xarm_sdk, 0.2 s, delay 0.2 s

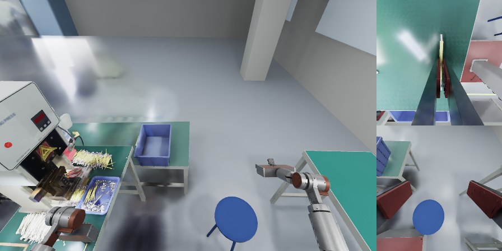R 606 -442 167, 71 -3 -70, -1 -100 3, 84. L 286 485 17, -1 0 -100, -3 -100 0, 3. Base. Camera 59 2 955, 75 -1 -66, 0 -100 0
right.set_servo_cartesian([605.5, -442.0, 167.0, 177.3, -45.3, 1.6])
right.set_gripper_position(850)
left.set_servo_cartesian([285.8, 485.4, 16.5, -179.8, 0.9, -1.7])
left.set_gripper_position(33)
base.move(0.0, 0.0, 0.0)

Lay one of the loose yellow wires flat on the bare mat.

right.set_servo_cartesian([605.5, -442.0, 167.0, 177.4, -45.2, 1.6])
left.set_servo_cartesian([285.9, 485.4, 16.5, -179.8, 0.9, -1.6])
left.set_gripper_position(165)
